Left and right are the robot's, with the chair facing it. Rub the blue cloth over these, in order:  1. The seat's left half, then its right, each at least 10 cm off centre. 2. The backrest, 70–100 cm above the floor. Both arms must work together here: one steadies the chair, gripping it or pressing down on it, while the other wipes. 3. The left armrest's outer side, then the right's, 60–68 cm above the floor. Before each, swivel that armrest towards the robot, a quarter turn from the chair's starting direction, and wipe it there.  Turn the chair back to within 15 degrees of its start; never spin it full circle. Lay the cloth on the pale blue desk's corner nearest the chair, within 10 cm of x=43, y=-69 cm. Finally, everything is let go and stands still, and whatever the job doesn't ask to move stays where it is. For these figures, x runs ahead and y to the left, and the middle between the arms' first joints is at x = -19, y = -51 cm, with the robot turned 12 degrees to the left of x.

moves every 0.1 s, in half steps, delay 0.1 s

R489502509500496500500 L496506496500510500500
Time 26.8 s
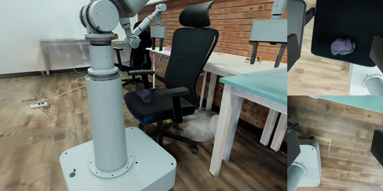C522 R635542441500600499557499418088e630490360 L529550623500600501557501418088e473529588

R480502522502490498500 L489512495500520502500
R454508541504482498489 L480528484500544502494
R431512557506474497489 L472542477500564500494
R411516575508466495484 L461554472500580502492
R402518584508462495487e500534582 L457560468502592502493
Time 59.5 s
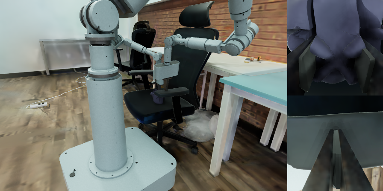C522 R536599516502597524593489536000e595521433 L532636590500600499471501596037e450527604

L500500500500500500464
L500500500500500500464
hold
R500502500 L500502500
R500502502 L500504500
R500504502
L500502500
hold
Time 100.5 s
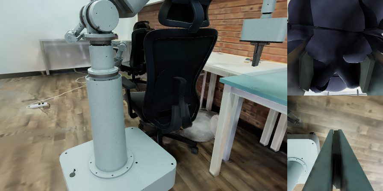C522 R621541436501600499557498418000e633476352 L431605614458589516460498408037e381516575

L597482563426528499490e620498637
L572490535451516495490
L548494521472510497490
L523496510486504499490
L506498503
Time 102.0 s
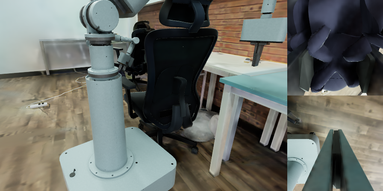C522 R621541436501600499557498418000e633476352 L447602609459588475447455428037e400520596

L493502368487484491490
L499500371489482491490
L508500375491482493490
L516500374491482491490e478520402
L528500375489482491490e490522400
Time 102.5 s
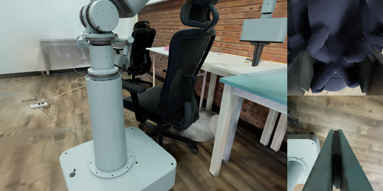C522 R621541436501600499557498418000e633476352 L447602576471587461455452425037e391524575

L536500374487482493490
L547500381488474497490
L553500384486464501490
L564498389486462503490
L570498395488464501490
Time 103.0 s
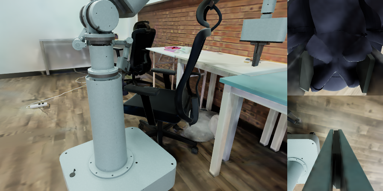C522 R621541436501600499557498418000e633476352 L458603545485583447474445421037e392529551

L579498402492464499490
L583498405494462501490e539506388
L590498411496462500490e545500387
L598498416498460498490
L597496428504464498490
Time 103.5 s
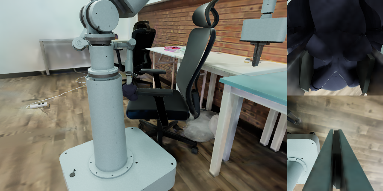C522 R621541436501600499557498418000e633476352 L479603521504580441503440420037e401530526

L592496437506466499490
L583498450512470503490e518492458
L575498461518476504490e510498481
L557498470510484501490
L546496477500486500490
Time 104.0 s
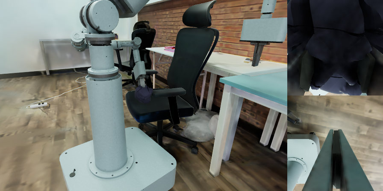C522 R621541436501600499557498418000e633476352 L502603508519586453526449418037e407529511

L531498487500490500490e501514528
L519500492500494500490e487518550
L508502499
hold
hold
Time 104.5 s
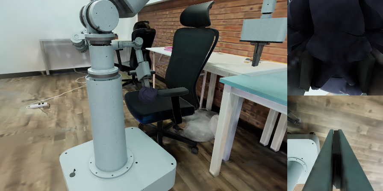C522 R621541436501600499557498418000e633476352 L507603505521586454532449420037e408530514

hold
L499494488502500502490
L498490478
L497480450504506502490e487500509
L497470430508508501490e489502509
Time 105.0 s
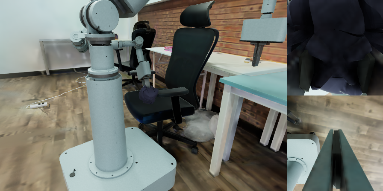C522 R621541436500600499557498418000e633476352 L508601502521587456532451419037e410530513

L525444429516514498490
L552422439520516498490
L577406444511516491490e585524488
L585404449501518486490e591528507
L593410469502518482490
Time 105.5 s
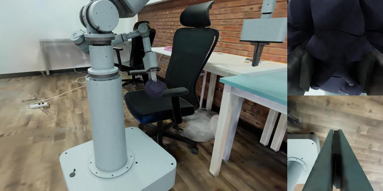C522 R621541436501600499557498418000e633476352 L518583486518591463519460410037e421533510

L601414480506516481490
L608422499508516477490
L616426513507516473490e609520548
L619432525505514473490e609520566
L621434528507514471490
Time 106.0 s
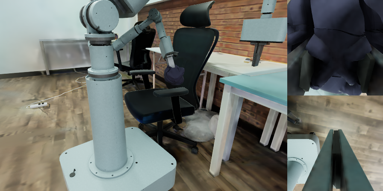C522 R621541436501600499557498418000e633476352 L545562484530588464497463407037e447537515

L622444532507512471490
L624452532507512473490e596500573
L628462534507510473490e593498589
L630468539509508473490
L629474542510508475490
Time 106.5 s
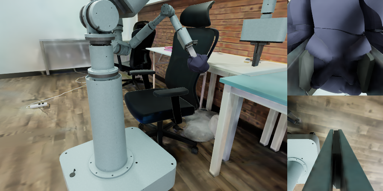C522 R621541436500600499557498418000e633476352 L578549491549580465478472407037e472537532

L628474538509508473490e574480583
L630478534509506473490e573476591
L628482534510508475490
L626492518510506477490
L627502502508504479490
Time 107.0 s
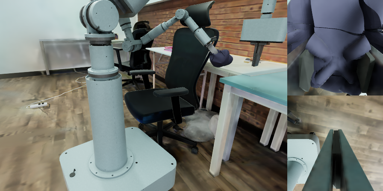C522 R621541436501600499557498418000e633476352 L612544500564569467466486407037e489532548

L623516482508504481490e563460510
L620524472506504483490e564456500
L598534472507504487490
L576536476505502489490
L547546487503502494490
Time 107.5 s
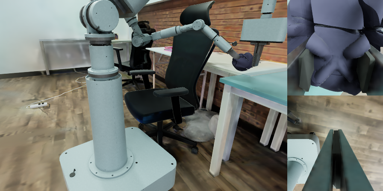C522 R621541436501600499557498418000e633476352 L642550494574559468462497408037e503522548

L526550495
L510548499
L502542500
L500530500
L500520500
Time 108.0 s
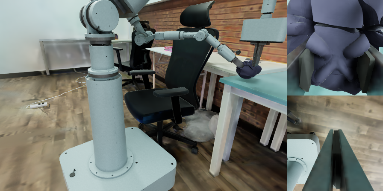C522 R621541436501600499557498418000e633476352 L648560493575558468461499408037e507519550

L500508500
hold
hold
hold
L498502500500500498516
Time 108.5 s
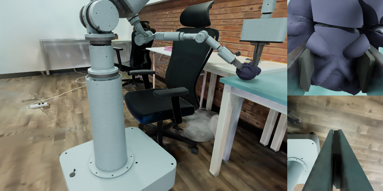C522 R621541436501600499557498418000e633476352 L648562493575558468461499408037e507519550

L500502500500500498516
L500502500500500500512
hold
hold
hold
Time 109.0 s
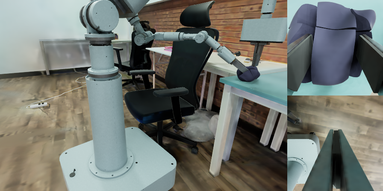C522 R621541436501600499557498418000e633476352 L648562493575558468461500408053e507519550

L494496503
L488490505
L475480510e471524493
L463472514e463530494
L461472514
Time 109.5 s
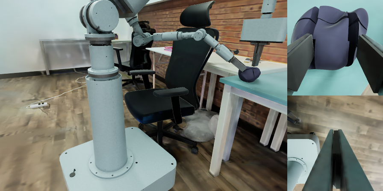C522 R621541436501600499557498418000e633476352 L644558494575558468461500408053e504522550

L461472516
L471478513
L483488508
L492496503e489508489
Le493504487
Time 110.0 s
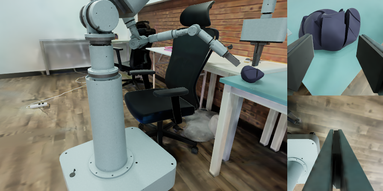C522 R621541436501600499557498418000e633476352 L637553497575558468461500408053e498526553

hold
hold
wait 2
L494490503
L490482503
L481462508500500500508
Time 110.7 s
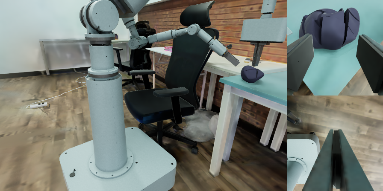C522 R621541436501600499557498418000e633476352 L636552498575558468461500408053e497527552

L471446513500500500508
L467436513500500500510
L467438513500500500507
L477454510e492506497
L486472505e493504491
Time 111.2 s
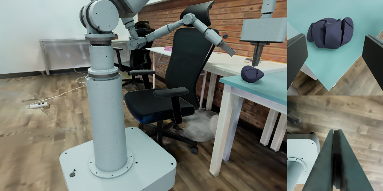C522 R621541436500600499557498418000e633476352 L629538501575558468461500408068e495528554

L494488501
hold
hold
hold
hold
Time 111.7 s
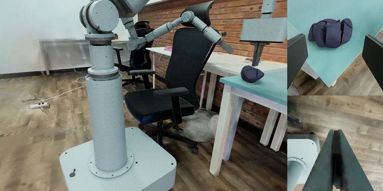C522 R621541436500600499557498418000e633476352 L627536501575558468461500408068e495528553

hold
hold
hold
hold
hold
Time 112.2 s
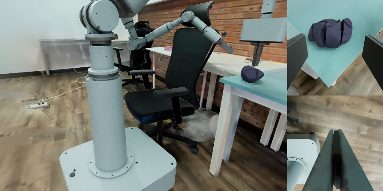C522 R621541436500600499557498418000e633476352 L627536501575558468461500408068e495528553

hold
hold
hold
hold
hold
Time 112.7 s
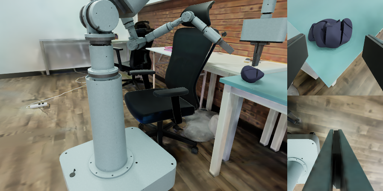C522 R621541436500600499557498418000e633476352 L627536501575558468461500408068e495528553

done
